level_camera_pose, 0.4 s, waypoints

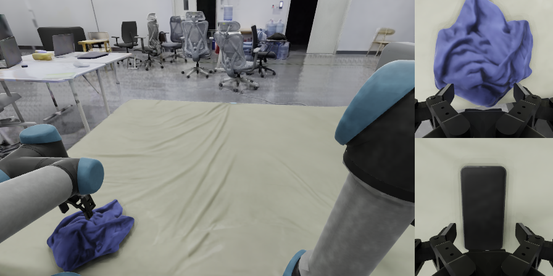R 527 638 441, 1 100 1, 87 0 -50, 85. L -411 545 444, 0 100 0, 96 0 -27, 85. Camera 692, 0 52 86, 100 0 0
R632659360501600501587500450085 L397636361500600500596500473085

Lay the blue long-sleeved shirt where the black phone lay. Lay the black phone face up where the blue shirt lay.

R633669363499600500586501449085 L397645360500600500597500474085
